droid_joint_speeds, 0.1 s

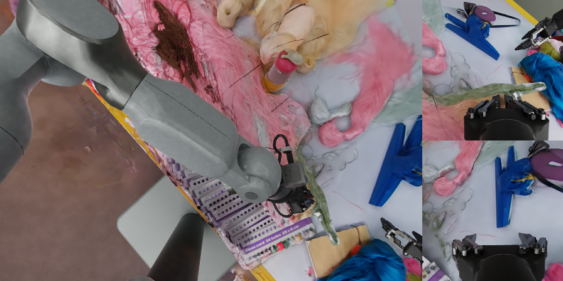R joints 2 25 -65 90 85 -35 8, 529 -311 138, 38 17 -91, 41 -91 0, 89. L joints 7 -55 70 -98 -90 12 -21, 405 -99 150, 35 -65 -68, -59 -71 37, 12. Camera 264 148 760, 8 9 -99, 74 -68 0

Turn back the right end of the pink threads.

[0.00, 0.00, 0.00, 0.00, 0.00, 0.00, 0.00, 0.00, 0.03, 0.60, -0.11, -0.22, 0.02, -0.38, 0.84, 1.00]
